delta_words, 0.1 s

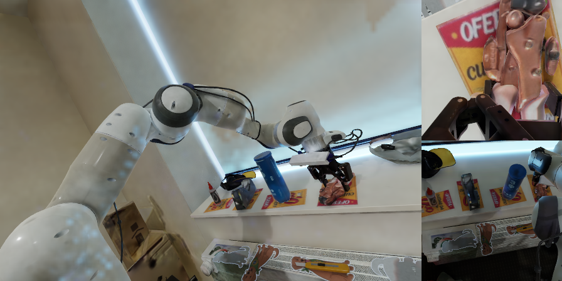R 322 390 623, 0 100 0, -44 0 90, 62. Camera 400, -2 4 100, 89 45 0

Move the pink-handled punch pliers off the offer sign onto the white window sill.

R left 2 up 11 near 1 tipaway 0 close 40
